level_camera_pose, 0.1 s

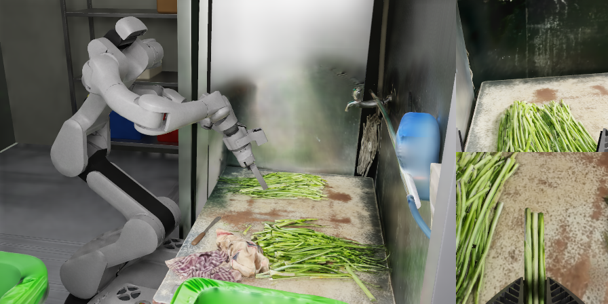R 131 745 1693, 48 88 7, 13 0 -99, 17. L 46 635 1976, 89 34 -31, -33 2 -94, 118. Camera 840, 0 34 94, 100 0 0
R533686673548588507513500401017 L512659744589534469467502406118

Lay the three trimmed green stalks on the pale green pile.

R535686682549587506513499401011
